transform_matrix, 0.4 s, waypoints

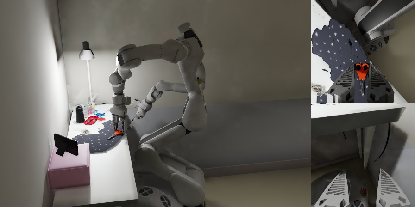R 246 -240 -139, 58 0 -82, -1 -100 0, 119. L 216 197 22, 1 0 -100, -91 42 -1, 53. Base. Camera -219 1860 820, 12 -93 -34, -99 -13 0
right matrix: 0.815 -0.007 0.579 0.246 -0.005 -1.000 -0.005 -0.240 0.579 0.001 -0.815 -0.139; gripper: 0.119
left matrix: -0.421 -0.907 0.006 0.216 -0.907 0.421 -0.002 0.197 -0.001 -0.007 -1.000 0.022; gripper: 0.053
base: 0.000 0.000 0.000

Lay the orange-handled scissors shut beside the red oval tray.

right matrix: 0.816 -0.007 0.578 0.245 -0.005 -1.000 -0.006 -0.239 0.578 0.002 -0.816 -0.140
left matrix: -0.433 -0.901 0.007 0.232 -0.901 0.433 0.004 0.189 -0.006 -0.005 -1.000 0.052; gripper: 0.043
